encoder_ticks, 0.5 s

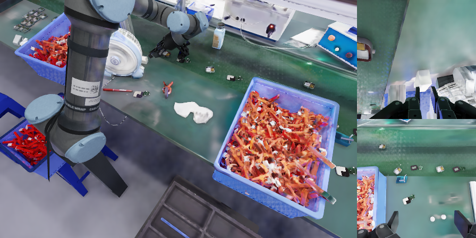R joints -72 -54 -112 -78 82 15, 373 -535 409, 46 0 -89, 2 -100 1, 88. L joints -95 -123 -93 -83 133 55, 540 482 72, -30 71 -64, -94 -35 6, 21. Camera -88 -82 698, 48 30 -82, 54 -84 0
1230,1439,770,1161,2978,2217,88,972,652,985,1101,3563,2670,21

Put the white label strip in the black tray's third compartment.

1230,1439,770,1161,2978,2217,88,980,651,964,1131,3567,2680,38
